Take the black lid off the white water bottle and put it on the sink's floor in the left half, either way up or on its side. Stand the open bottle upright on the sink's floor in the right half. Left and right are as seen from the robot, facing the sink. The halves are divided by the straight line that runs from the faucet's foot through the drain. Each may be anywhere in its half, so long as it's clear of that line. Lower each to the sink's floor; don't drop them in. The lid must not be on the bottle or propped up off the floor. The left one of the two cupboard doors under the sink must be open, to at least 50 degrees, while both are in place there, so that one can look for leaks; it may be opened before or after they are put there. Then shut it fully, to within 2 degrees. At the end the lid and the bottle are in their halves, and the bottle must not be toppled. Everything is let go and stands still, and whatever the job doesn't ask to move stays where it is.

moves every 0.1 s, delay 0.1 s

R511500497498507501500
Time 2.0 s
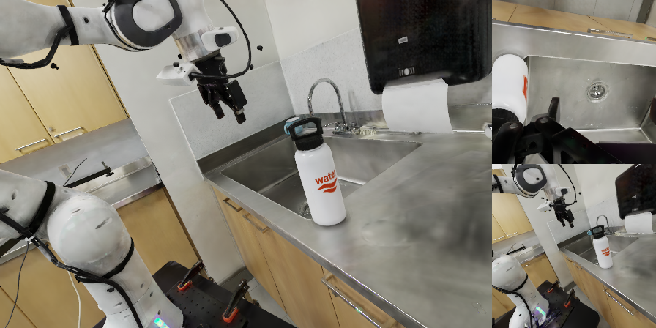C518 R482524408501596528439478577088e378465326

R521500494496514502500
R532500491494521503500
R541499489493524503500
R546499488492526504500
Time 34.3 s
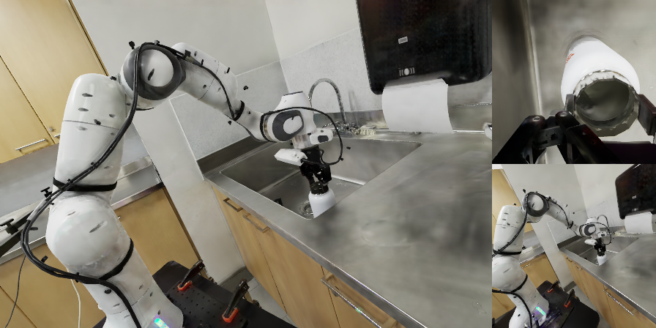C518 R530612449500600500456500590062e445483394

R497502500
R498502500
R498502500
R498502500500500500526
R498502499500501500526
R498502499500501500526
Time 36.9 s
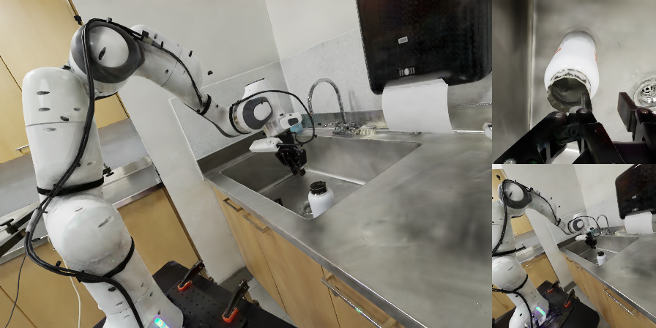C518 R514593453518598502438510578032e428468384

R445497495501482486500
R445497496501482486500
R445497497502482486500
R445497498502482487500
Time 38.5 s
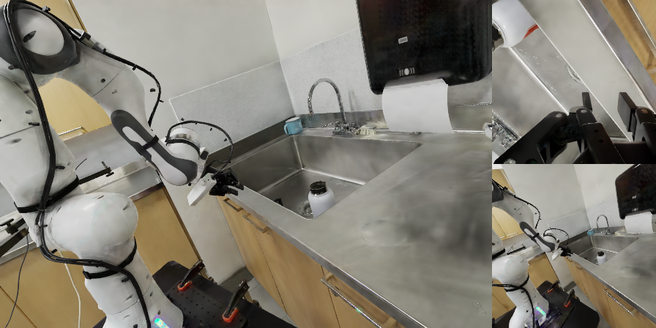C518 R457593458558574535419554521032e406458368

R456510512500480483500
R460516516500479483500
R464522519500479483500
R468530523499479483500
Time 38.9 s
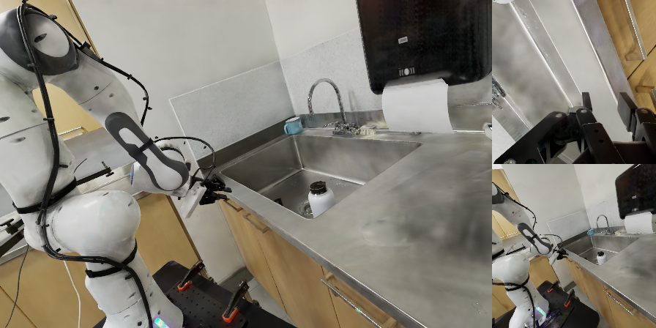C518 R446595463562562548427568507032e403459372

R471537525499480484500
R475542527498480485500
R478545529498481486500
R480547532498481487500
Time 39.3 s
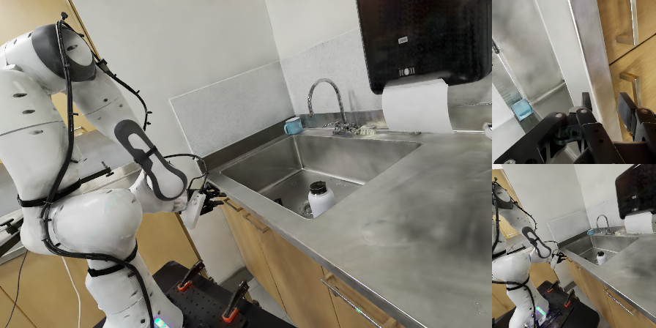C518 R439602470561550561440580494032e402463384

R480548533498482487500
R484539524498487492500
R486537522498488492500
R488533521498488492500
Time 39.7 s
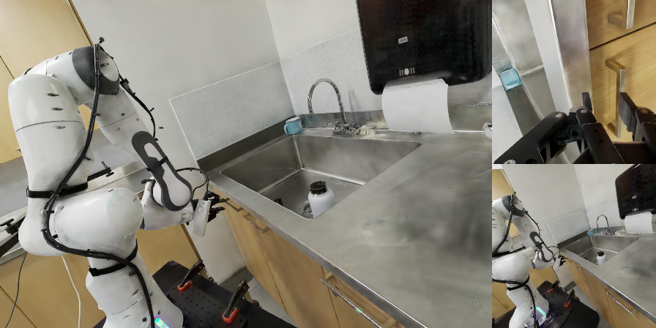C518 R435612477557543570451586486032e403470399

R489530521498488492500
R491525515498491494500
R495522513497494495500
R498519512497496496500
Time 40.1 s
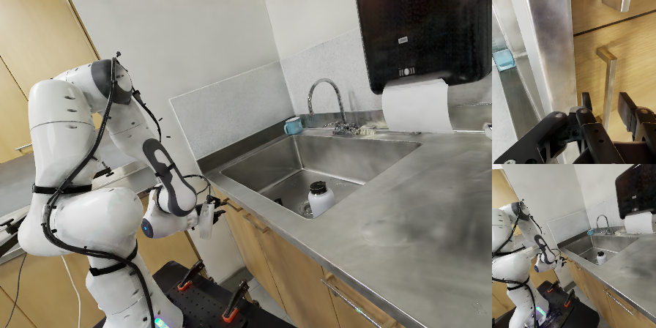C518 R433617482553540575457589483032e403475407

R500517511497496497500
R501516510497497497500
R502515508497497497500
R503515507497497497500
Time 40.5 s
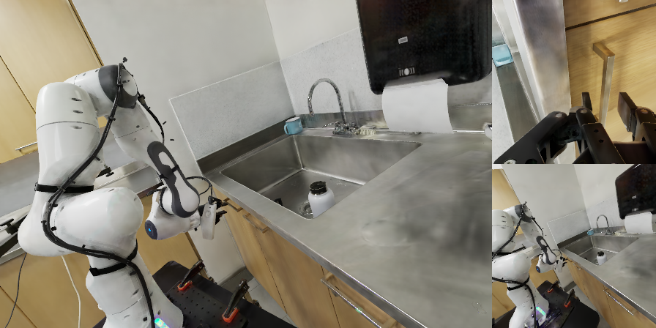C518 R433619486553539576459589483032e404478410

R503515507497497497500
R503514506497498498500
R502513504497498498500
R501511502497498498500
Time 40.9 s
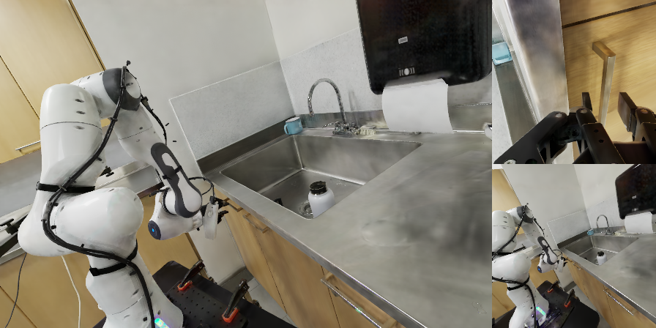C518 R434621488552538576459590483032e404480411

R500510500497498498500
R500509499497498498500
R500509498497498498500
R500508498497499498500
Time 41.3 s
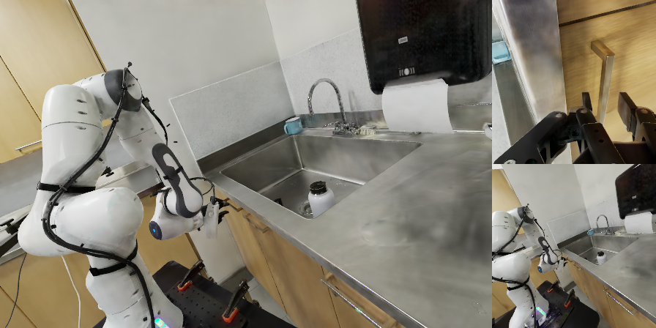C518 R434622488552539576460590481032e404480412

R501506499
R501503500
hold
hold
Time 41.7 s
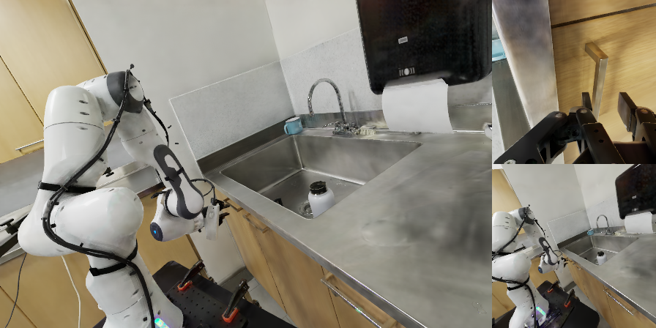C518 R434623488552539576462590479032e404481413

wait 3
R505503505
R510507510
R513510513
R510510510
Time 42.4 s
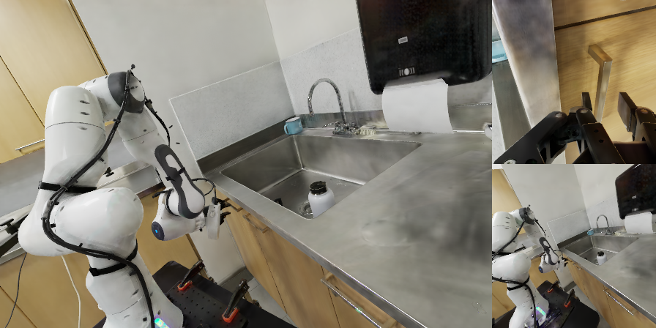C518 R436623490553538576462590480032e405482414

R508512509
R506511509
R505510509
R505510508
